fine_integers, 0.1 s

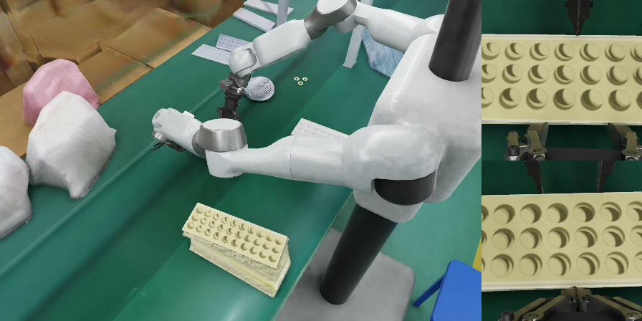R 603 -93 37, 3 39 -92, 100 -7 0, 0. L 610 21 36, -3 -48 -88, -100 6 0, 63. Camera 32 686 1031, 34 -55 -76, -85 -53 0
60314,-9276,3665,-20786,-19356,-4242,0,60998,2066,3650,18764,-19883,4798,6277

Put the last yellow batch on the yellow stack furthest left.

60060,-7914,4223,-20497,-19359,-4356,0,60573,410,4160,18417,-19848,4944,6254
